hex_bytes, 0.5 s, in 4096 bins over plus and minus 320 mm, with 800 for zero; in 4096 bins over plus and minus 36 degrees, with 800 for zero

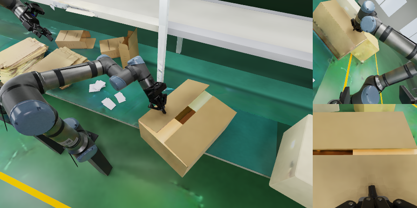R 39 840 520, 47 75 -47, -71 0 -71, 0. L -610 617 862, 69 32 -65, -24 -74 -63, 75. Camera 1115, 0 83 56, 100 0 0

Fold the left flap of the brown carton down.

8027FF8508007D07FEFFD800800800800800800246
